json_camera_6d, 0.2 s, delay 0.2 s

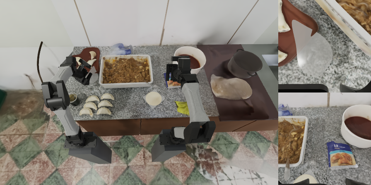R 216 -98 933, -7 -33 94, 100 -3 6, 73. L -411 -80 1107, 26 9 96, 79 55 -26, 65. Camera 992, 2 -50 -87
{"right": {"position": [0.216, -0.098, 0.933], "rotation": [-0.008, -0.945, -0.328, 0.998, -0.029, 0.060], "gripper": 0.073}, "left": {"position": [-0.411, -0.080, 1.107], "rotation": [0.554, -0.830, -0.066, 0.792, 0.550, -0.265], "gripper": 0.065}}

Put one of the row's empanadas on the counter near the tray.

{"right": {"position": [0.216, -0.098, 0.933], "rotation": [-0.008, -0.945, -0.327, 0.998, -0.029, 0.060], "gripper": 0.073}, "left": {"position": [-0.359, 0.003, 1.069], "rotation": [0.889, -0.401, -0.222, 0.262, 0.842, -0.471], "gripper": 0.064}}
